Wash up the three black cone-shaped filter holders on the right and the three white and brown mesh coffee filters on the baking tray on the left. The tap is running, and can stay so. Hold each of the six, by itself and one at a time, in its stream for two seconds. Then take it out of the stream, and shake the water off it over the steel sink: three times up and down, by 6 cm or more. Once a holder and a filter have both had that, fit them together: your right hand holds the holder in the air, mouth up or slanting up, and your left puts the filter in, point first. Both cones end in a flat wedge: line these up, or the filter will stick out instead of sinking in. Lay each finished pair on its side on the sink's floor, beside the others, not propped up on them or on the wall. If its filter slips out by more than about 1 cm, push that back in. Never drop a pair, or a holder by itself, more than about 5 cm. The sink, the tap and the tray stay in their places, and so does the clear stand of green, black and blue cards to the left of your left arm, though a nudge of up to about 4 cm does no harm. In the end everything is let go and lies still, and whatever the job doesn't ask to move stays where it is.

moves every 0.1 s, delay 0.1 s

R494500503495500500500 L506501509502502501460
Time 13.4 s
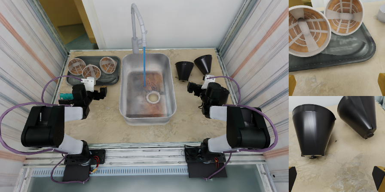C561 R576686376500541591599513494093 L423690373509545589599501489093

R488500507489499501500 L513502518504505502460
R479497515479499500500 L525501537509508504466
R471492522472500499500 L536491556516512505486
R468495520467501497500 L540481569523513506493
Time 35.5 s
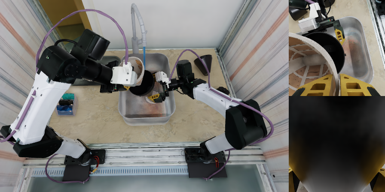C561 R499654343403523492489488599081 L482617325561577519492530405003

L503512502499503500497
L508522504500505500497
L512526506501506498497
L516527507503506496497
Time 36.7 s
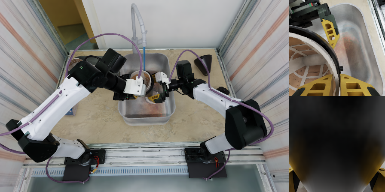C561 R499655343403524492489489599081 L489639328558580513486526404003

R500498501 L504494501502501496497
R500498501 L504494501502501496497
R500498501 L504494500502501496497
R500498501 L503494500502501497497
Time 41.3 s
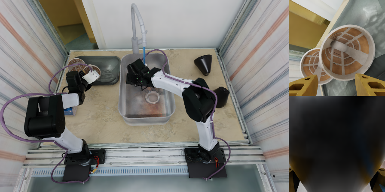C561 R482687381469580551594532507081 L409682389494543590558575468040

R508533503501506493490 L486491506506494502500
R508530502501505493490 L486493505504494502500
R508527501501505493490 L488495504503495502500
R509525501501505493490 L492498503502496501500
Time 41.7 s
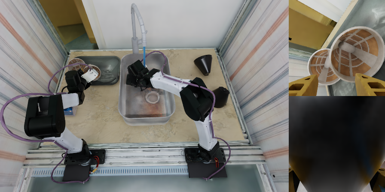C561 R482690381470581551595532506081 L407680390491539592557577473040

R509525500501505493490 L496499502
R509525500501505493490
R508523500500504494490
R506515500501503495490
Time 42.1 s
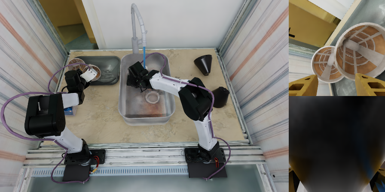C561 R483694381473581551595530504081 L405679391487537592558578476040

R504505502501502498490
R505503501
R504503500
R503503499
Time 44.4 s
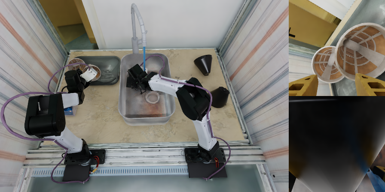C561 R485697381477582552597526502092 L405679391487537592558578477040

R517451483505502498500
R528427477510503496500
R541407477517506493500
R547400481522507491500
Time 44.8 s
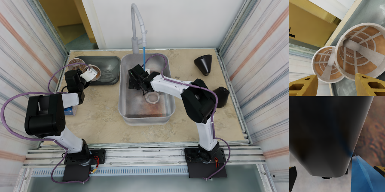C561 R491686375482582555598521500092 L405679391487537592558578477040

R557409483524510488500
R566423483523511485500
R573434483523513483500
R577437484523514482500
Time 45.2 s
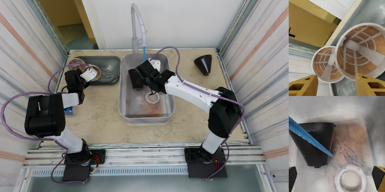C561 R505665370494571570599514495092 L405679391487537592558578477040

R582442484523517484500
R586447484523518485500
R591461484522521486500
R594471485521523488500
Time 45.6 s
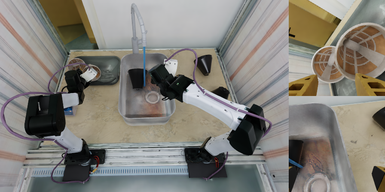C561 R531652363518554582598499480092 L405679391487537592558578477040

R591483486522524490500
R586490485523523492500
R580500484524523493500
R575505485524523494500
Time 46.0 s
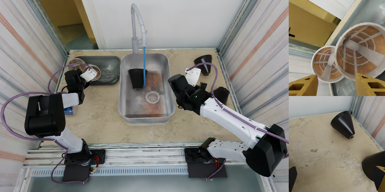C561 R557656357540542581591491460092 L405679391487537592558578476040

R568511485524524495500
R564515485525525496500
R557519486524524497500
R552521487524524497500
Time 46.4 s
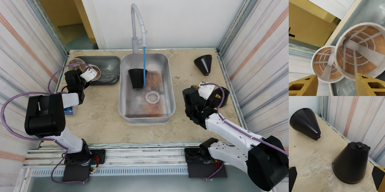C561 R583673349565526571575487435092 L405679391487537592558578476040

R533516495522517499500
R518509501521511501500
R506492505520505503500
R502478507521503504500
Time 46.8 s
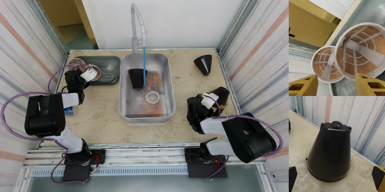C561 R591686346575521563566485426092 L405679391487537592558578476040

R502474505518503504500
R503481502512503502500
R503486500507503501500
R503488499506502500500
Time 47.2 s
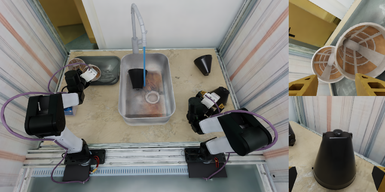C561 R591682348575515564566496425092 L405679391487537592558578476040

R502490499505502500500
R502491500504501500500
R501495500
R500497500
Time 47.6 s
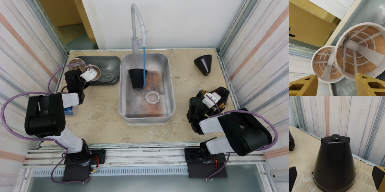C561 R592680348576512563564499423092 L405679391487537592558578476040

hold
hold
hold
hold
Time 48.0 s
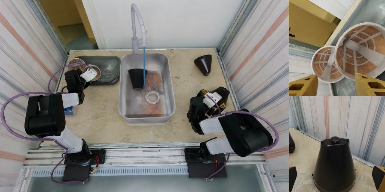C561 R592679348576512563564500423092 L405679391487537592558578476040

hold
R506505506500500501500 L499502506
R513509512 L498504512
R524515524 L497509523
R529519535501497502500 L495512530
R525511540504494502500 L495511531
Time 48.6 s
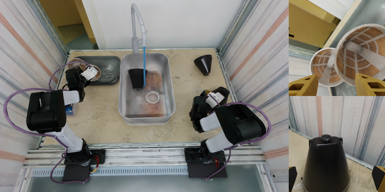C561 R601686349581515556558494418092 L404682397487539591558578475040

R518500543508492503500 L495507528
R509494539509490502500 L496502521503500501500
R507496533507491501500 L496500517503500501500
R505500528504492501500 L497499510503500501500
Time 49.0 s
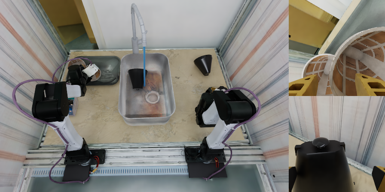C561 R608687357580514558559499419092 L403686404487540591558577474040

R506501525503493501500 L497497506503500501500
R502500521503494501500 L498497503503500501500
R499501517503494501500 L498496503503500501500
R496501514502494500500 L498496503503500500500
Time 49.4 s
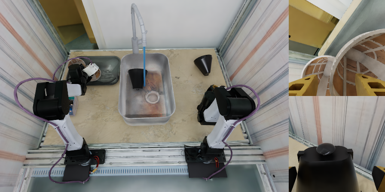C561 R611687360580513559560500420092 L403686405487540591558577474040

R497501513502495500500 L498496503503500501500
R497501512502495500500 L498497503
R497501511502496501500 L498498502
R498500510502496501500 L498499501
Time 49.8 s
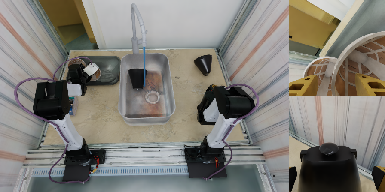C561 R610688361578513561562500421092 L403686406487538592558578476040

R498499507502498501500 L499499500
R499500503 L499499500
hold
hold
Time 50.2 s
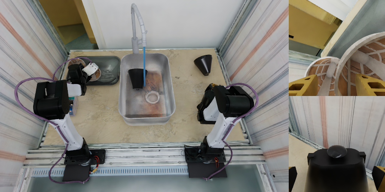C561 R610687363577512563563502422092 L403685406487537592558578477040

hold
R502500501
R503500501
R506500503
R509501503
R508502503
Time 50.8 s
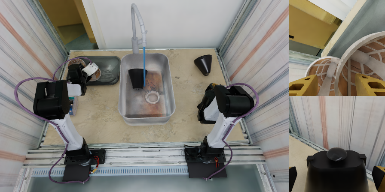C561 R611687364577512563563503422092 L403685406487537592557579477040

R506502503
R503501503
R502501502
hold
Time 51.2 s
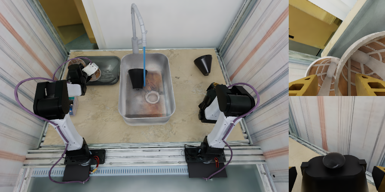C561 R613687364577512563563503422092 L403685406487537592557579477040

R501502500
hold
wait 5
R500502499498500499460 L501501500500500499460
R500502499498500500460 L501501500500500499460
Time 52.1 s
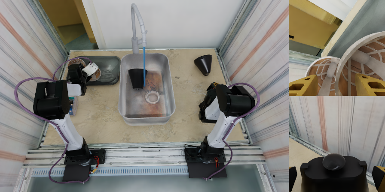C561 R613687365577512563563503422076 L403685406487537592557579477017

R500502499499500500460 L501501500500500499483
R500502499499500500460
R500501499499500500460
hold
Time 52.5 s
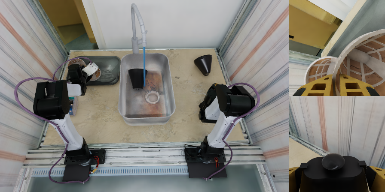C561 R613687365577512563563503422076 L403685406487537592557579477002

R498490496 L502487496
R496478493 L503474492
R484460495497497508490 L516450486499501494498
R472446497497495516490 L529428482500503490498
R459449505494493526490 L543414482500503485498
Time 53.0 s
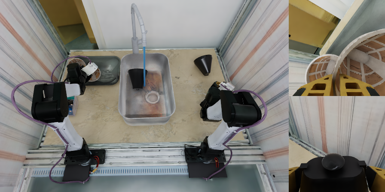C561 R611674364575514564564506424076 L404678403488541591560576474002

R451466512489492533490 L556416482499505482498
R446486512479491538490 L562432478494505479498
R440487509477490542490 L561448474488505477498
R437474505479492544490 L562457472485504476498
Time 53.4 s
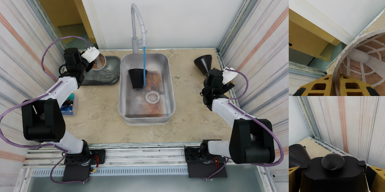C561 R600661372564531570568519429076 L420651401500537593569568474002

R436465502481495545490 L564457471485503475498
R437474500479497545490 L569465467485503474498
R440492496475498543490 L572472465484502473498
R439503494473498542490 L572495465484501472498
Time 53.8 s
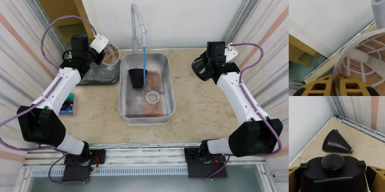C561 R580641382534563570562541433076 L446636396518546587581543460002

R437500494476499542490 L572511467484499472498
R433499496478499542490 L569529470484498473498
R432500498480500542490 L566536475485498475498
R431508500480499541490 L552537482488497479498
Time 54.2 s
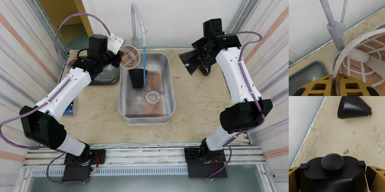C561 R564639387507580559549549428076 L469638387534551579586517452002

R431512501481498540490 L541529491491496483498
R440514499484498534490 L523515498496495488498
R449511498488498529490 L511505502500496492498
R465503495492500519490 L503501502502496496498
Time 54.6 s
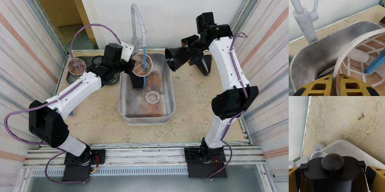C561 R546644391475586545532551420076 L482646383542553574588498452002

R478497496496500512490 L501503502502497498498
R486496497498501507490 L500504501
R490496498499501505490 L500504500
R491497498499501504490 L500504500
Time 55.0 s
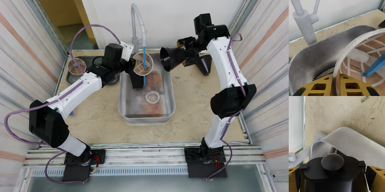C561 R543644390468585542528551418076 L482647383542552574588496453002

R491497499499500504490
R493497499 L499497501
R495497500 L498497501
R498499499 L498499500
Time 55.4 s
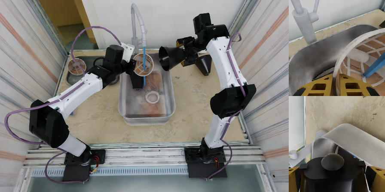C561 R541643390466584542526551418076 L482647383541551575589497454002

hold
hold
hold
hold
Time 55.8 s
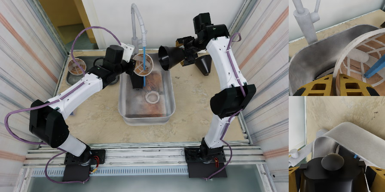C561 R540643389465584542525551418076 L482647383541551576589497454002

hold
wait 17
L495498492498501501498
L489497484496502503498
L478494468491504505498
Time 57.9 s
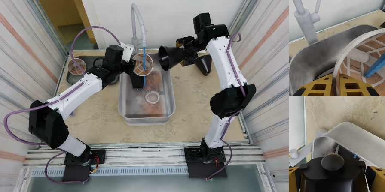C561 R540643389465584542525551418076 L481646382540552575589497454002

L469492456488505506498
R489506500498500501490 L464495448485506507498
R478511500497499504490 L464498446483507507498
R456522499493497508490 L473505453483507507498
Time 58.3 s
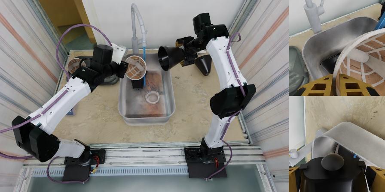C561 R539644389465584541526551418076 L472640370540557572588497453002

R440530499490496512490 L480508462484507506498
R429531502489496515490 L491454476489505504498
R426529504489497517490 L497397487493504502498
R439518506491498516490 L501404494497504499498
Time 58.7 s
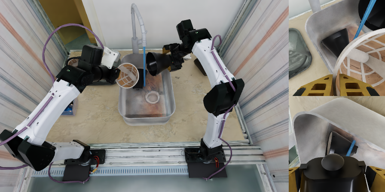C561 R519656387455586525527540413076 L465625361539566564587497451002

R451507507494499514490 L500461492494503501498
R470494509499501511490 L496584487482503507498
R483486509503501509490 L500649495481502508498
R491484508504501507490 L502621499488502504498
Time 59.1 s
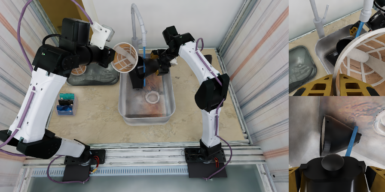C561 R508662387448584517525534409076 L463630356538571559587496450002

R493485508505501506490 L507544509502502498498
R494486508505501505490 L515424524515502492498
R495486507505500504490 L513366520513502492498
R496487506504500504490 L509387512508502495498
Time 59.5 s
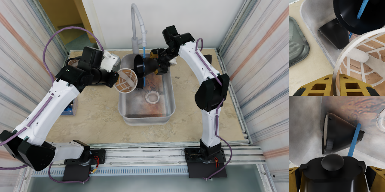C561 R507661387446583518524535410076 L464635357537572558587496450002

R497489504503500503490 L503452500
R498493502 L498580490484502506498
R500497501 L500648496482502507498
R501498500 L502620499489502504498
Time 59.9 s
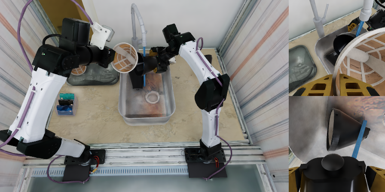C561 R506659388444580520523538410076 L464620358540566564587496450002

R501498500 L507544509502502498498
R500498499 L515422525515502492498
L513365521513502492498
L509386512508502495498
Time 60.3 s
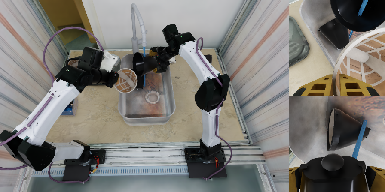C561 R506659389444580520523538411076 L464635357537572558587496450002

R501498500 L502454499
R501498500 L497581490484502506498
L500648496482502507498
L502620499489502504498
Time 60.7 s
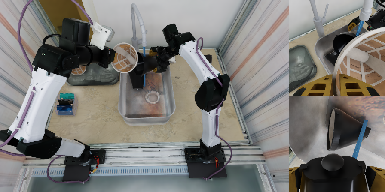C561 R506659389444580520523539411076 L464620358540567563586496450003

L508543510502502498498
L515475525515502492498
L513470521513502492498
L508479512508502495498
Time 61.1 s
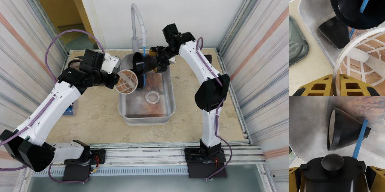C561 R506659389444580520523539411076 L463646356536574556587495450003

L507484507505502496498
L505487505504502497498
L504493503502502498498
L502498501
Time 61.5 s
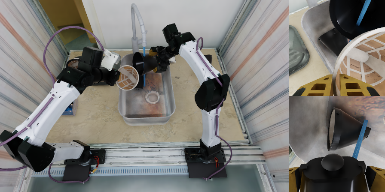C561 R506658389444580520523539411076 L465641359540569560586495449003

hold
L499502500
L499502500
L499503500
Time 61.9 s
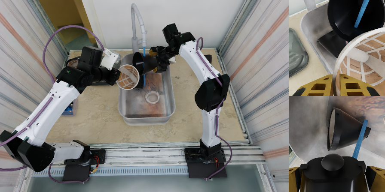C561 R506658389444580520523539411076 L465641359541569560585495448003

L499503500
L500503500
L500503500
L500503500
L500503500
R500499488499498502490 L490494504497499502498
R500498477498496504490 L481486508496498502498
R496494454496491508490 L465472514493497503498
R489487441496487512490 L455468514489497504498
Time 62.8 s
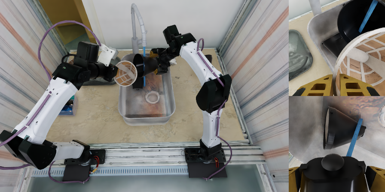C561 R507659382443580516524535409076 L460633363539568563587495451003

R478483433495482515490 L460476508487499504498
R468482430494478518490 L469490500486501503498
R460493432491476520490 L486510488485504502498
R458505434488476521490 L496517486486504501498
